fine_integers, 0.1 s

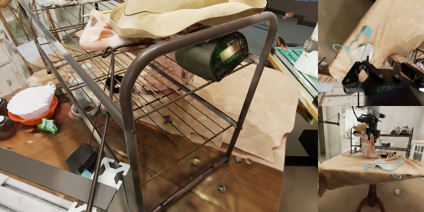R 507 -74 235, 15 26 -95, -25 94 21, 67. Camera 661 892 496, 4 -76 -64, -100 -6 0
50688,-7397,23539,-3498,29134,3534,6707

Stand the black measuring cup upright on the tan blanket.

54002,-5820,22028,-4121,27941,3601,6273
